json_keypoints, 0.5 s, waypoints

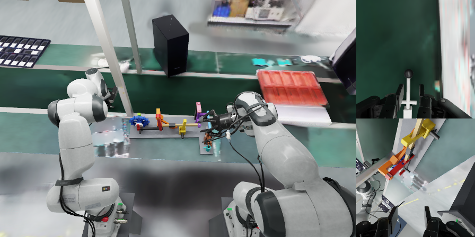R 366 -113 318, 7 81 -58, -73 -35 -58, 46. L 683 513 5, 0 -3 -100, -99 11 0, 28. Camera -132 6 1185, 53 0 -85, 4 -100 2
{"right": {"points": [357.0, -210.1, 387.8, 390.0, -101.3, 337.3, 341.7, -124.2, 299.0]}, "left": {"points": [683.3, 516.4, 124.5, 659.1, 515.9, 4.6, 706.8, 510.7, 4.5]}}

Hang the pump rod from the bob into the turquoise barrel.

{"right": {"points": [357.1, -210.0, 387.9, 390.1, -101.1, 337.3, 341.6, -124.3, 298.9]}, "left": {"points": [689.3, 519.7, 118.7, 678.6, 516.0, -1.2, 699.0, 513.8, -1.2]}}
